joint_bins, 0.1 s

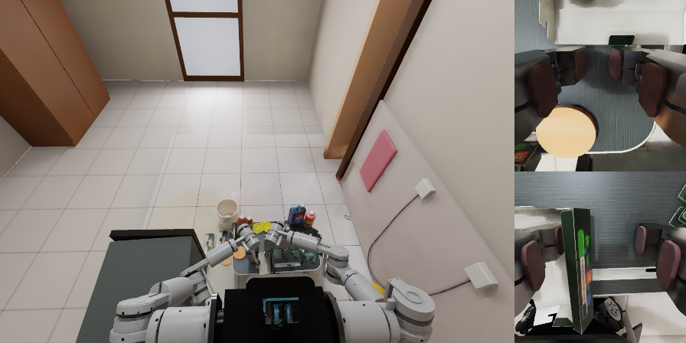R joints 147 -102 3 47 58 -77 -118, 482 -103 16, 0 -4 -100, -2 -100 4, 101. L joints -113 -105 149 -65 -18 82 30, 457 30 13, 0 -16 -99, -100 0 0, 39. Camera -86 66 1549, 65 -3 -76, -3 -100 2

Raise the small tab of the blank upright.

128 128 128 128 128 128 128 254 128 128 128 127 128 129 128 97
